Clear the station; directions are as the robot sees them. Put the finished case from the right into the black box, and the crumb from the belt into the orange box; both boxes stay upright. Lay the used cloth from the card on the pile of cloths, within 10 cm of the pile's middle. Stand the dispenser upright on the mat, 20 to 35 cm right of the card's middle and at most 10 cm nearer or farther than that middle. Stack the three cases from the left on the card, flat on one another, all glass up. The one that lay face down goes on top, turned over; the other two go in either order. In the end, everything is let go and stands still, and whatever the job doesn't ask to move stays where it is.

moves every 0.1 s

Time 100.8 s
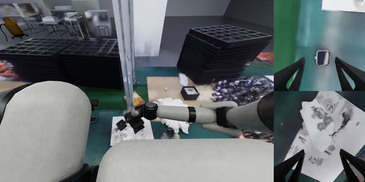C546 R493652314480597485441500581078e583578290 L424651337533594504516499401066e412549264

R497508499500500499500 L494500494
R497508497 L495500494
R496508496500500499500 L493500495500501501500
R496509496 L494500495
R496507495 L496499497
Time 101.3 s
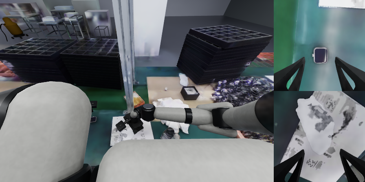C546 R492656315481597486441500581078e580579291 L423651335532595504515499401066e412547263

R498503496 L496500497
R498501496 L498499499
R499501496
R499501496 L498500499
R499501496 L498500500
R499501497
hold
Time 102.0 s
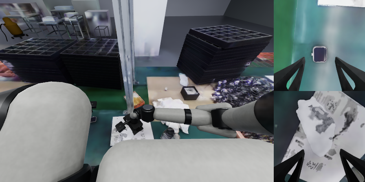C546 R491657314481597486441500581078e580580290 L422651334532595504515499401066e412547262

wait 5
R500500500500499500500 L499502500500500501500
R499501499500497500500 L499505499
R498501499500496500500 L500506499
R498500499500496500500 L501507499500501501500
R499500500500496499500 L501507500
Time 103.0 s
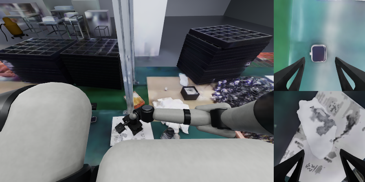C546 R490658313481597485437500578078e579580290 L421654333530595503514499401066e412549263

L501504501
R500500501500497499500 L501504501
R499500501500496500500 L501504502
R499501500500496500500 L501506501
R500501500500496499500 L502506501
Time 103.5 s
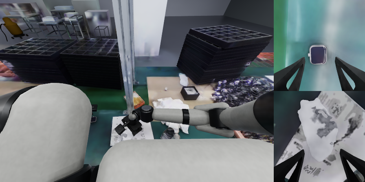C546 R489659312482597484433500575078e578580291 L421658333530595503514499401066e412551263

R499501500500496499500 L502506502
R500500500500497499500 L502504503
R500501501 L502505502
R501503501 L501505502
R501504501 L501506501
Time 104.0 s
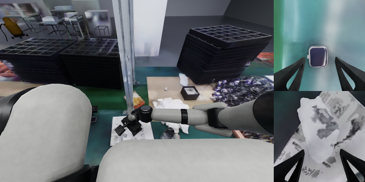C546 R489661313484597484431501573078e577580291 L421661333529596503514499401066e413554264

R501504500 L502506501
R500503499 L502504502
R499502500 L502501502
R499502501 L501499502
R499502500 L501498502
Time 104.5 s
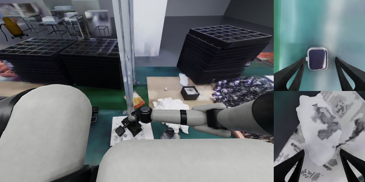C546 R489663312484597483431501572078e576581291 L421663333530595503514499401066e413556264

R500503501 L501498502
R500503501 L501498502
R500504500 L501498502
R500500500 L500500500
R500500500
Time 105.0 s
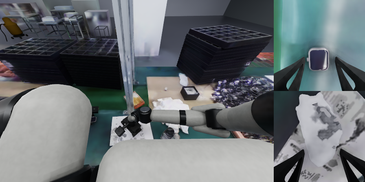C546 R489664312484597484430500572078e576581291 L421663333530595503514499401066e413556264

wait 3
R501499500
R501499500500500500495 L500499500500500500495
R501499499500500500495 L500499500500500500495
R501499500500500500495 L500499501500500500495
R500499500500500500495 L500499501500500500495
R500498500500500500495 L501499500500500500495
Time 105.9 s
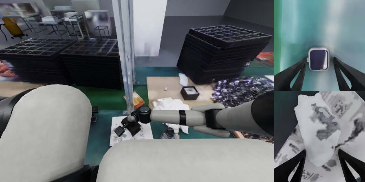C546 R488663312483597484430500572070e575582291 L421663333530595503514499401057e413556264

R500498500500500500495 L500498500500500500495
R500499500500500500495 L500499499500500500495
R500499500500500500495 L500499499500500500495
R500498500500500500495 L500499500500500500495
R500498500500500500495 L500499500500500500495
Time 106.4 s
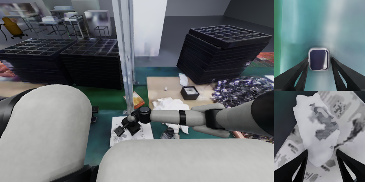C546 R488663312483597484430500572061e575582291 L421663333530595504514499401048e413556264

R500499500500500500495 L500499499500500500495
R501499501500500500495 L500499499500500500495
R500499500500500500495 L500499500500500500495
R500499500500500500495 L500499500500500500495
R500499500500500500495 L501499499499500500495
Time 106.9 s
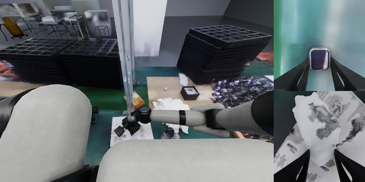C546 R488663312483597484430500572052e575582291 L421663334530595504514500401043e413556264

R501499500500500500495 L500499499499500500495
R500499500500500500495 L500499500500500500508
R500499500500500500495
R500499500500500500495
R500499500500500500495
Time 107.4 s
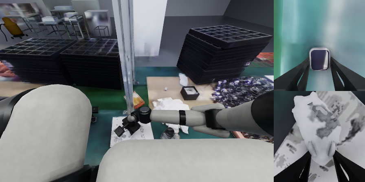C546 R488663312483597484430500572047e575582291 L421663334530595504514500401043e413556264

R500499500500500500495
R500499500500500500508
hold
hold
hold
hold
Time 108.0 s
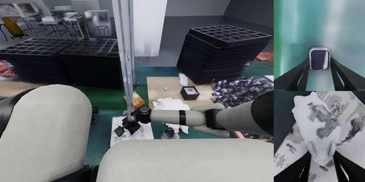C546 R488663312483597484430500572047e576581291 L421663334530595504514500401043e413556264

R500487500 L501490500
R501475500 L502482500
R501466502 L501476501
R502464502 L499473503
R507466504 L506477501
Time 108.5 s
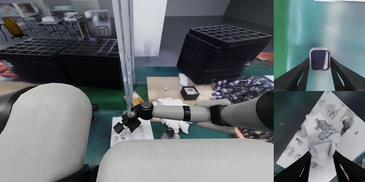C546 R489651312483597483431500572047e580577293 L424655333530595503514499401043e412550263

R511468507 L513482498500501500500
R519473512 L519490496
R524475516501502500500 L520495497
R529481517 L521498497501500501500
R530484516500502500500 L522498497501501500500
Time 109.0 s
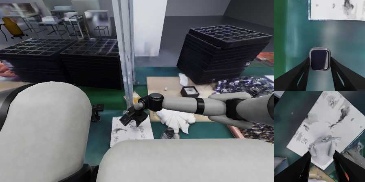C546 R499640317483597483432500573047e589568293 L435653330531595502511498401043e411546262

R530486517 L522498498
R530485517500502500500 L520498498501501501500
R530485516 L522499497
R530486517501502499500 L523498498501502500500
R531488516 L524499498
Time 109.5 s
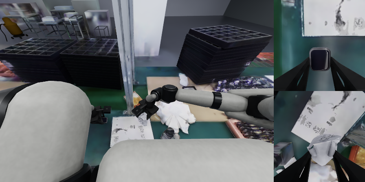C546 R514635325482597484435501576047e599561289 L446653327531595501509498400043e412547262

R531488514501502500500 L524499498
R532490513 L524499498501501500500
R533492513501502500500 L525498498
R532493513501502500500 L524498499502502500500
R533494513501502499500 L524499498
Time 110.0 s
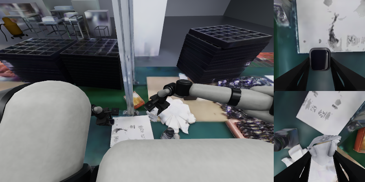C546 R530632330482597484437501577047e607554284 L458654324531595500507498400043e412549262

R534496511501502499500 L524499498501501501500
R536498511501503499500 L525499497501502500500
R536500510501503499500 L526498498
R535501510502503500500 L524499499
R534502509 L525500498501501500500
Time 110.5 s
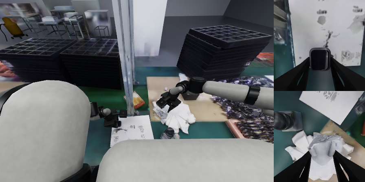C546 R547632335483598487439500580047e612549279 L470655321531595499505498400043e414553264

R535503508500503499500 L526499497
R533506510 L526499497501502500500
R530509512 L526499497
R527514513501501500500 L525499497501502500500
R525517514 L526499497
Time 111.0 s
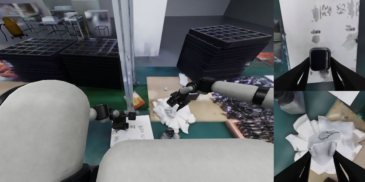C546 R564638340484598487442501581047e614549276 L482655318530595498502498400043e416559266

R522520516 L521502499
R517519516 L517504500501501499500
R507512510 L508503501
R506510509 L502507500
R507509512 L499509502
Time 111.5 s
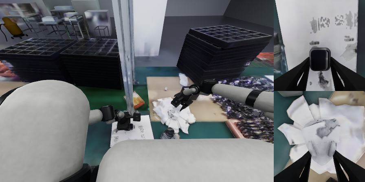C546 R572646346484598487442501581047e612554278 L488657318531595498501498400043e419563268

R509510512 L500508501
R505508508 L501505501
R502506507 L500505502
R502504507 L500505502
R502503506 L501504502
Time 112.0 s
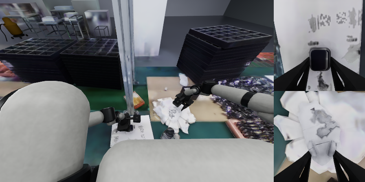C546 R576650349484598487442501581047e610557280 L488660317531595498501498400043e419565268

R502503506 L501503503
R501504506 L500503503
R502504506 L499503503
R500502505 L499503502
R499500504 L500501502
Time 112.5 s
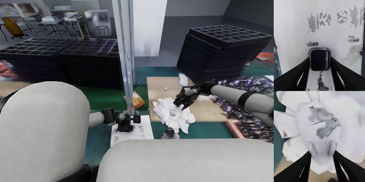C546 R578652350484598487442501581047e609559281 L488662317531595498501498400043e420566268

R498499503 L500500503
R499499503 L500499503
R498499502 L500499503
R498499502 L500499503
L500499503
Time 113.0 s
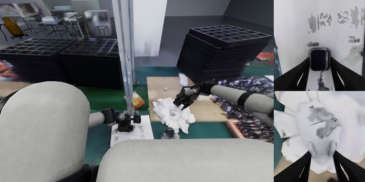C546 R578652351484598488442501581047e608559282 L488662317531595498501498400043e420566268

L499499502
hold
hold
hold
R500499500500501500535 L500499500500500500518
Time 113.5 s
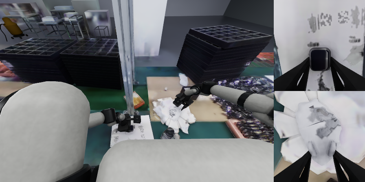C546 R577652351484598488442500581052e608560282 L488662318531595498501498400046e420566268

R500499500500501500535 L500499500500500500518
R500498500500500500523 L500499500500500500511
R500498500500500500505
hold
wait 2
R503492501 L500491500
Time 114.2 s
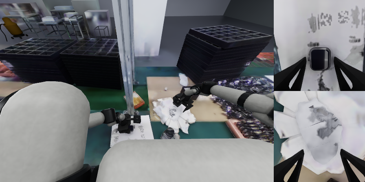C546 R577652351484598488442500581080e608559281 L488662318531595499501498400060e420566268

R506486503 L500483500
R509479505 L499472500
R511476505 L497468498
R511478498500501501493 L485476493499499500513
R512482491499503502493 L474485488499498500513
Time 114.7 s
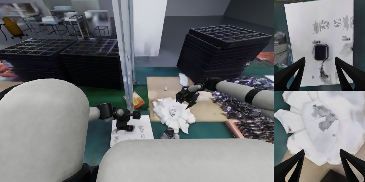C546 R581644351481598488444499583076e611555280 L486650317532595500501500400069e416557266

R512491483499504502500 L464495484499496500508
R511497479499505502500 L463498486500496499500
R508500477498505503500 L464500485499496499500
R509502476497505503500 L464500485499496500500
R508503476498505503500 L464500485499496499500
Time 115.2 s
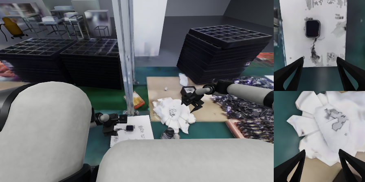C546 R585642342476596488450498587073e616549273 L470650311534594502506500400073e411545259

R508503476498505503500 L463500485499496499500
R508502475498505502500 L461501485499495500500
R508502475498505502500 L463500486499495500500
R507501476498505503500 L463500486499496499500
R508502476498505503500 L463500485499496499500
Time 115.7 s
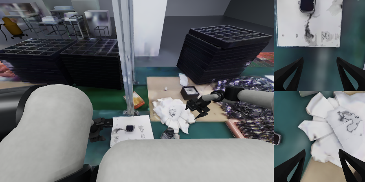C546 R589643332470595489458498591073e619543267 L452650304536593505512500401073e410534254

R507502475498505503500 L463500485500495500500
R507502475498505503500 L464500486500495500500
R507501476498505503500 L464500486499496499500
R507501476498505503500 L464500484499496499500
R506501475498504504500 L465500485499496499500
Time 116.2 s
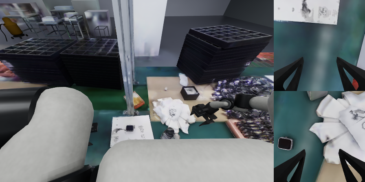C546 R592644321464593490467498594073e621538262 L435651298538592508518501402073e410529251

R506501475498504504500 L465500486499496499500
R506501476498505503500 L465500485499496499500
R505501476498505503500 L465499486500496499500
R505501476498505503500 L465499487500495499500
R506501475498505503500 L465500487500495499500
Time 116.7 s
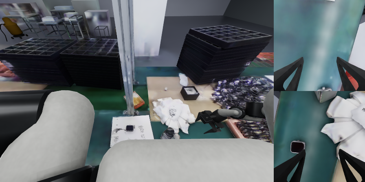C546 R595645310459591491475498597073e622534257 L417651291539591510524500403073e410528251

R506500475498505504500 L465500487500496499500
R506500476498505504500 L466500487500496499500
R507501476498505503500 L467500488500496499500
R507501476498505503500 L469500487499496499500
R505500484498503502500 L482501492
